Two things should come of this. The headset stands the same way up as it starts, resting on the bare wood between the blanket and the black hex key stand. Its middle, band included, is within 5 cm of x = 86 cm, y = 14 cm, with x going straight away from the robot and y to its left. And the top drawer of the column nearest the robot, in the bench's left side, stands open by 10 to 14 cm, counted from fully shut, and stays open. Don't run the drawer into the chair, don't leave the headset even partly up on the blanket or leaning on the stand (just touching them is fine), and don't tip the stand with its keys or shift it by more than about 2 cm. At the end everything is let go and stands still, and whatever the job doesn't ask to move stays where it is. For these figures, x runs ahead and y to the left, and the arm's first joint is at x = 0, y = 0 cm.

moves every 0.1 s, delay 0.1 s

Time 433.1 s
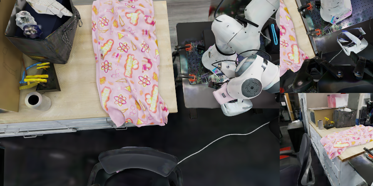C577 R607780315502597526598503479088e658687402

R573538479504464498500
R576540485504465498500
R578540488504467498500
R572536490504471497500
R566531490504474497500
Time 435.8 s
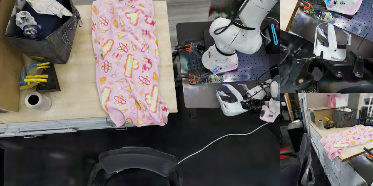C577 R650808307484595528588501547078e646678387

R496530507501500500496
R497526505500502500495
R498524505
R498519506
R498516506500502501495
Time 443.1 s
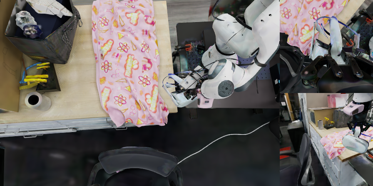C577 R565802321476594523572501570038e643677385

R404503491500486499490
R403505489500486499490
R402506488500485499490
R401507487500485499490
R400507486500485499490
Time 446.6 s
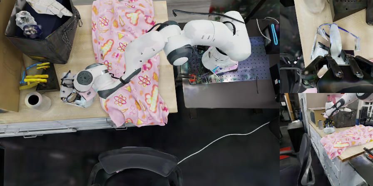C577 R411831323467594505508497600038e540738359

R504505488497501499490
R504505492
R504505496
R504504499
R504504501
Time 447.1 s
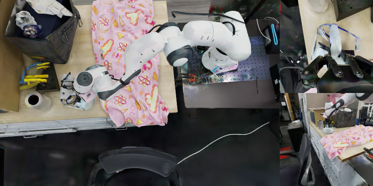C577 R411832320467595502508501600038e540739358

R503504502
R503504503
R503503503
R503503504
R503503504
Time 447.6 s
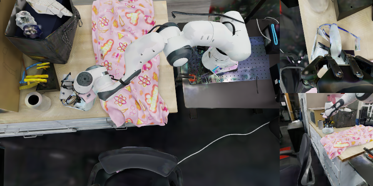C577 R411832319468595502510502600038e540740358

R503503504
R503503504
R503503504
R502503504502499500534
R502503504502499500534
R502503504502499500534
R499498508503499501525
R495491512503499502516
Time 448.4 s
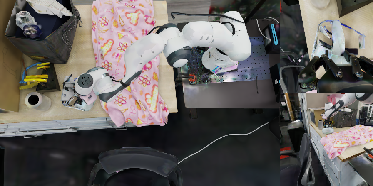C577 R413835317470595501509502600060e540741357

R493487513503499503507
R494487512502499502500
R495490510
R498494506
R501499503
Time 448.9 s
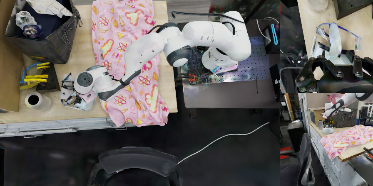C577 R411833320468595502510501599071e540740358

R503502500
R503503499
R502502499
R507480499
R512459498
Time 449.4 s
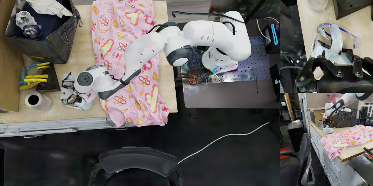C577 R412833320468595503509500600071e541738358

R518440498
R523429499
R522447499
R520470501500502498500
R516492501500503497500
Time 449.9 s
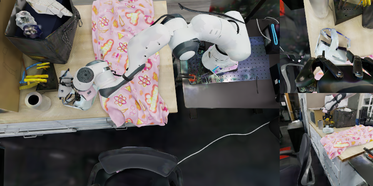C577 R414813319465594502506500600071e544724360

R512505500499503497500
R507507500499503498500
R504505500498503498500
R501501499
R499498498
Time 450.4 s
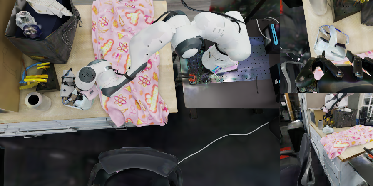C577 R418813320467595503508499600071e546720360

R499498498
R499498498
R499499499
hold
R498499500
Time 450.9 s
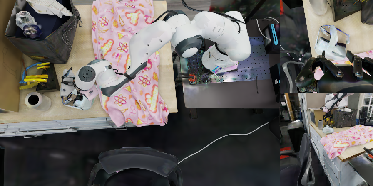C577 R418813320468595502509501600071e546720361

R498499500
hold
hold
R499501499
R499502498
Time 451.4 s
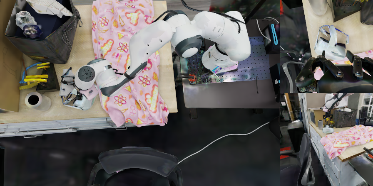C577 R418812320468595503509500600071e546720361

R499502498
R494512500500501501500
R488522501
R483531502500503502500
R478536503501504502500
R476536503501504503500
R475532502501503503500
R479524501502502504500
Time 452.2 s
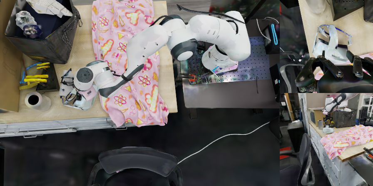C577 R414822321469595503512501599071e543728360

R482519500502502503495
R485515500502501503495
R486512500502501503495
R489509500502500503500
R490508500503500502500
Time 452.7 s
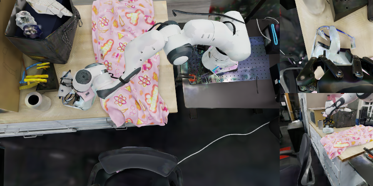C577 R410829321468595502514502599066e540738359

R491508500503500502500
R491509500503500502500
R491510500503499502500
R492509500503499502500
R493506500503499502460
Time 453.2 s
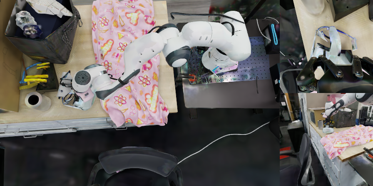C577 R409832322468595503515502599066e540743358

R494503500503499502460
R494501500503498502460
R495500500503498502460
R496500500503498502460
R497500500502498502463
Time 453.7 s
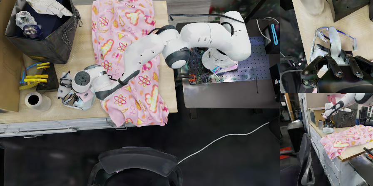C577 R408833322468595503515502599038e539745357

R497501500502499502463
R498501501501499501463
R498501501
R498502502
R498502502
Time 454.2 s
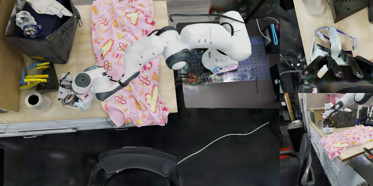C577 R408833321467594505514500599038e540746356

R499502502
R499502502
R500501501
R500501501
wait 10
R501494500501500503490
R500488500501499506490
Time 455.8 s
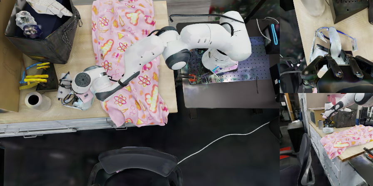C577 R407833322466594505514500599038e540746356

R501484499503499513490
R505481497505499518490
R510480496506499521490
R515479494507499522490
R516480496504501515490
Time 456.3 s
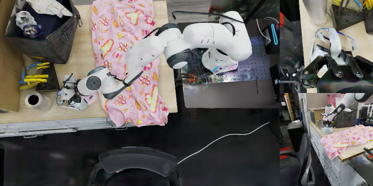C577 R403833321446584507509497600038e541740356

R516481498501502508490
R512481501499503503490
R509481502499503501490
R507481501499503501490
R506481500
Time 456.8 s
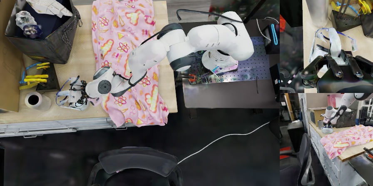C577 R406833320439578509508495600038e543734352

R504481499
R502482498
R500486499
R499493500
hold
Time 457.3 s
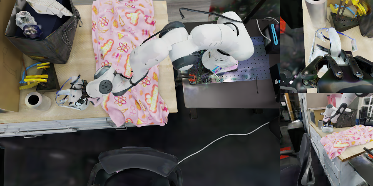C577 R408827320438578509510496599038e545730351

R498503501
R498504500
R497503499
R497502499
R497502499
R497502499
R497502499
R497501499
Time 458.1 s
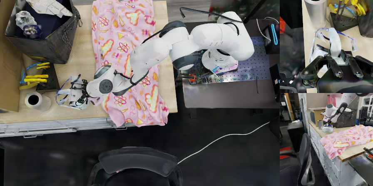C577 R408827320438578510510496599038e545729351

R496501499
R496500499
R497499499
R498500499
hold
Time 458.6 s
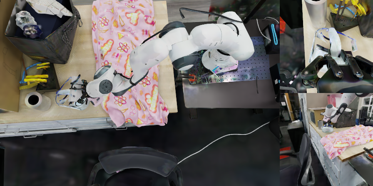C577 R407828320438578510510496599038e545730351

hold
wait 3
R501503501
R501507501
R501507500
R500508500
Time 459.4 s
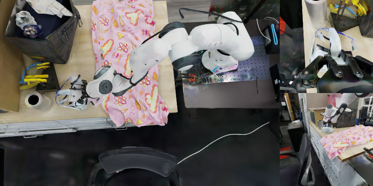C577 R407829320438578510510496599038e544730351

R500508500
R499507500
R499508500
R499508500
R499507500
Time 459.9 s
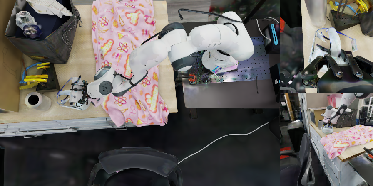C577 R408832320439578510510495599038e544732351

R498505500
R498503499
R499503500
R499503500
R500503500
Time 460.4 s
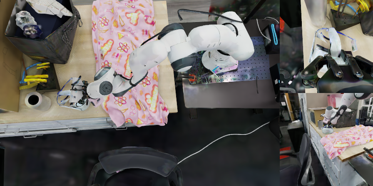C577 R408833320439578510510495599038e544733351

R500503500
R500503500
R500503500
R500503500
R501502499
R501502499
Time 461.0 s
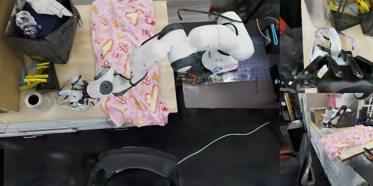C577 R407833320438578509510496599038e544733351

R501502499
R501502499
R502502499500500499533
R501502499500500499533
R501502499500500499533
R501502499500500499525
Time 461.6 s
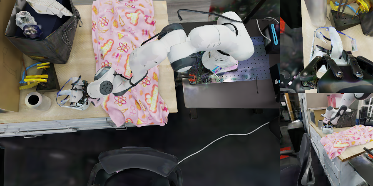C577 R407833320438578510510496599051e544733351

R501501500500500499516
R501501501500500499506
hold
hold
hold
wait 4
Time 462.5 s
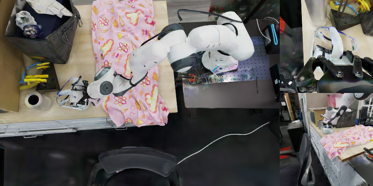C577 R407833320438578510510496599071e544733351

R508487500
R515473498
R522461497
R530452498
R537449499
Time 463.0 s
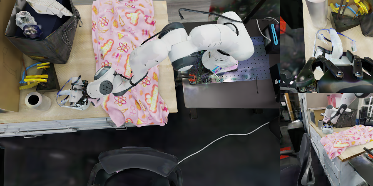C577 R408828319437578509510497599071e545730351

R541450500
R537465503
R531480505
R524492506
R519499506
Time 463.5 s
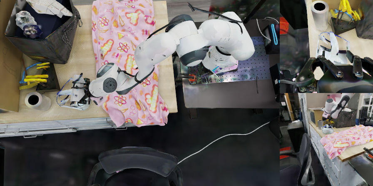C577 R414814317437578508509497600071e551716351

R515500505
R512499504
R509499503
R505499502
R501500502
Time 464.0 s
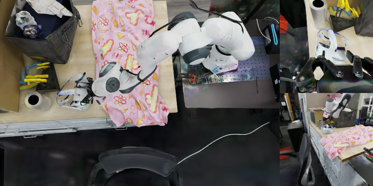C577 R418814318439578509510496599071e552712352

hold
R497501500
R497501499
R497501499
R497501498
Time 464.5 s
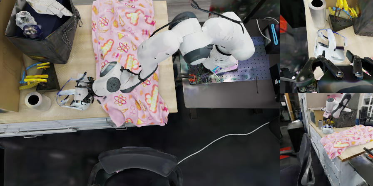C577 R419813319439578510510495599071e553711351

R497501498
R497501498
R497501499
R497501499
R505501496501499501500
R514502493
R532504488504498500494
R550506485506497500494
R570504481508497499490
R585502480509496499495
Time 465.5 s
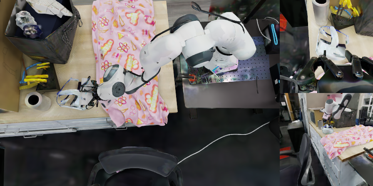C577 R425816314437577511507491599063e556710347

R594500480510496498490
R599499482510497498495
R600499486511497498488
R599498487511497499494
R598499488512497499489
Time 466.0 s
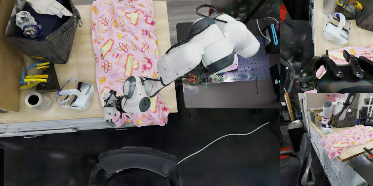C577 R455819302436575516500479598049e571699338

R596498488512497499494
R595499488512497499488
R594499486512496500494
R593498485512496500489
R592498485512496500494
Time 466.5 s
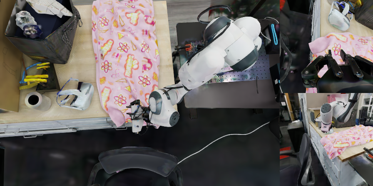C577 R488822293435573523494466594035e586691335

R591498485512496500488
R591499486512496500494
R591500486512496500489
R590500486512497499494
R588502486512497499490
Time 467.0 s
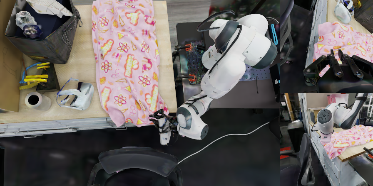C577 R521824283433569527488454588020e597688332

R587504487512497499494
R583513489513497500491
R581522490513497500495
R572538494512497500493
R565550495512498500500
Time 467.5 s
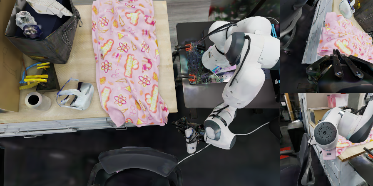C577 R553828275431565530482444581006e606690326

R549563501510499500494
R537573506509501500500
R521579512507502500500
R510581515505502500500
R503582515503501500500
